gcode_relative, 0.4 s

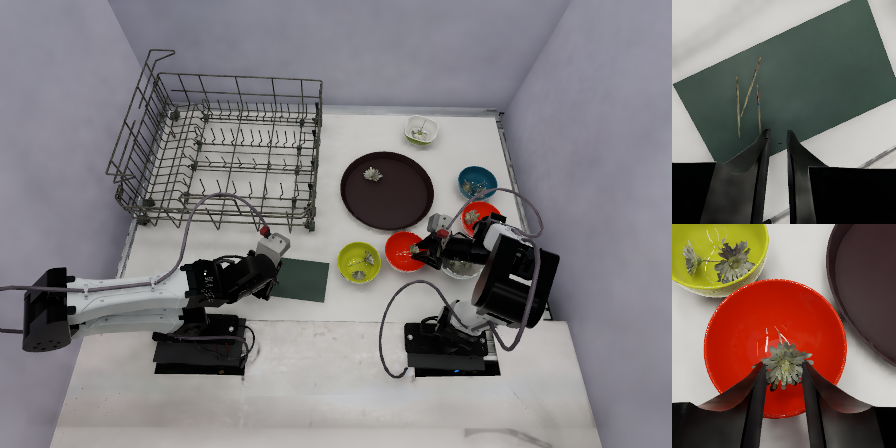R 212 -237 67, 27 87 -41, 96 -28 4, 29. L 122 128 60, 57 -37 -73, -50 -87 5, 13. Camera -199 -21 976, 47 0 -88, 4 -100 2

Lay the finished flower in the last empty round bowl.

T1 G91 G1 X-0.6 Y-0.4 Z0.4 A0.1 B0.2 C0.0 S22.3
T2 G91 G1 X0.4 Y0.0 Z0.7 A0.1 B0.0 C-0.2 S13.0
